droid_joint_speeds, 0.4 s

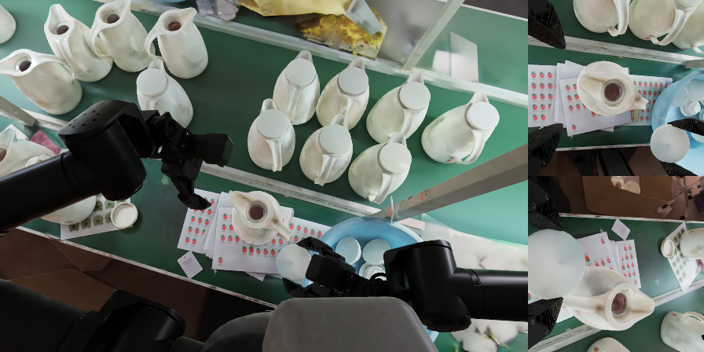R joints 92 -130 -75 -151 -92 40 -27, 192 34 227, 10 62 -78, 99 -15 0, 77. L joints 42 94 46 -136 39 47 -66, 310 243 288, -10 -40 -91, -99 -1 11, 92. Camera 175 95 1035, 24 7 -97, 26 -97 0

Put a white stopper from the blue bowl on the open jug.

[0.98, -0.37, -0.94, 0.21, 0.62, 0.47, 0.25, 0.38, 0.00, 0.00, 0.00, 0.00, 0.00, 0.00, 0.00, 0.00]
